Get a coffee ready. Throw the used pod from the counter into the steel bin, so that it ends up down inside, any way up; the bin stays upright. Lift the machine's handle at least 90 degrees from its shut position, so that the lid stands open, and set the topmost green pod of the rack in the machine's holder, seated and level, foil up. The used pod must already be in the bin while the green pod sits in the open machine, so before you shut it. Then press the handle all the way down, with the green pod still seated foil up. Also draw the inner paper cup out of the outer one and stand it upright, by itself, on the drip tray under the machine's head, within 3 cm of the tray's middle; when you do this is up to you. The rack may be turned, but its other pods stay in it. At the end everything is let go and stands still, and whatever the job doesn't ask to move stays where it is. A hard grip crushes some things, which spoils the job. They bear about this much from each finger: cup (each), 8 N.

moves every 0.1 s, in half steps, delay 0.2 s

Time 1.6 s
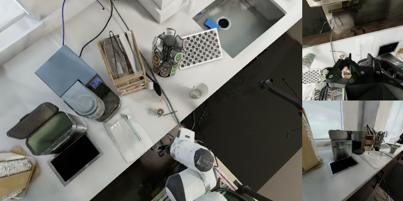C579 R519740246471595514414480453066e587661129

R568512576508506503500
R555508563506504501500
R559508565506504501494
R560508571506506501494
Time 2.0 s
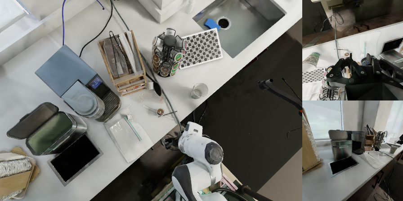C579 R526742254468593518413479456060e586659131

R569510579508506501500
R557508563506504501500
R559508565504506500495
R562508570506506501495
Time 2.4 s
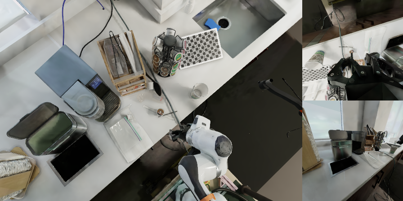C579 R534743263466592522412478458054e585656136

R567508578506506503500
R553508565506504503500
R549508566506504503495
R546508572505504505495
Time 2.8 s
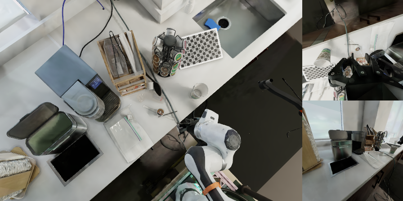C579 R543745272466590526410478461049e584653142

R553508579505506507500
R543506565504504504500
R547506568505504505494
R550506574505506505494
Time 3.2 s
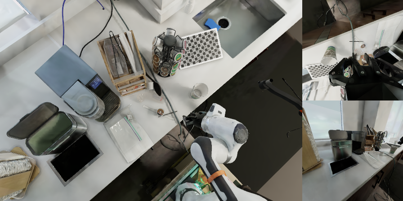C579 R550747280465589530410477464044e584651150

R557508581507506505500
R547506566506504503500
R548506568506504503495
R552506574506506503495
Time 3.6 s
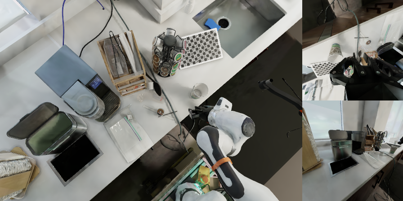C579 R558749289463587533409475466038e584650158

R559508583507506505500
R548506568506506503500
R552506570506506501493
R554506573506506501493
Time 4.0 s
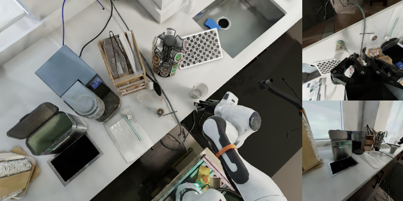C579 R565750298462585537409472469033e583649166

R561508582508506503495
R549504564506504501500
R547506562506504501500
R541508559506504501500
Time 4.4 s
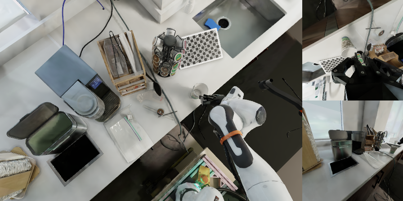C579 R573753307461582541409471472026e582649176

R540510557506504503500
R531504546506502503500
R525502541507502505500
R522502537507502505500
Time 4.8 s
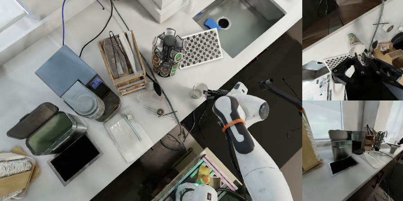C579 R579756314462582543408471474026e580650184

R518504534507502507500e547520515
R514504532507502507500
R513504530507500507500
R511504529507500507500
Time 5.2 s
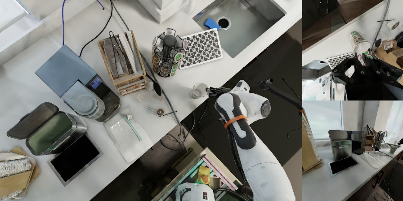C579 R583757318463581545407471476026e582651187

R511504529507500507500
R513504530507500507500
R509504527505498505500
R507502523505498505500
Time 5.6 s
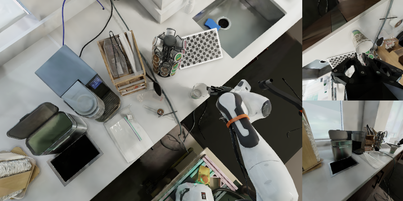C579 R584758320463580547407470477026e585653189

R504498521505498505500
R502496516
R502496516
R502496514
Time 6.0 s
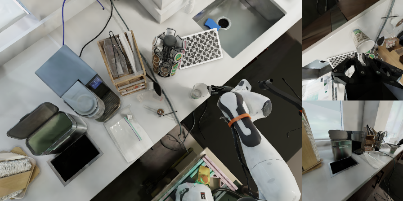C579 R585759321462579547408469477026e588654189

R503498512
R501500510
R501500506
hold
